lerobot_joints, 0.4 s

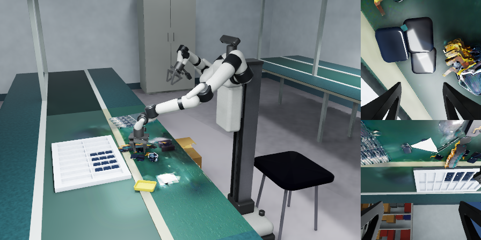R joints 47 78 110 -141 23 -66 -92, 274 -247 341, 55 1 -83, 1 100 1, 89. L joints -53 11 -54 -51 -32 2 -73, 565 88 57, 0 0 -100, -90 43 0, 48. Camera 926 1692 829, -33 -88 -34, -94 35 0
{"right_j1.pos": 47.1, "right_j2.pos": 77.8, "right_j3.pos": 109.7, "right_j4.pos": -141.3, "right_j5.pos": 23.4, "right_j6.pos": -66.3, "right_j7.pos": -92.3, "right_grip.pos": 99, "left_j1.pos": -53.0, "left_j2.pos": 10.8, "left_j3.pos": -54.3, "left_j4.pos": -50.6, "left_j5.pos": -32.1, "left_j6.pos": 2.2, "left_j7.pos": -72.8, "left_grip.pos": 54}

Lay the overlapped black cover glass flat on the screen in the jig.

{"right_j1.pos": 47.1, "right_j2.pos": 77.8, "right_j3.pos": 109.7, "right_j4.pos": -141.3, "right_j5.pos": 23.4, "right_j6.pos": -66.3, "right_j7.pos": -92.3, "right_grip.pos": 99, "left_j1.pos": -52.0, "left_j2.pos": 9.7, "left_j3.pos": -53.6, "left_j4.pos": -48.9, "left_j5.pos": -33.4, "left_j6.pos": 2.2, "left_j7.pos": -71.5, "left_grip.pos": 55}
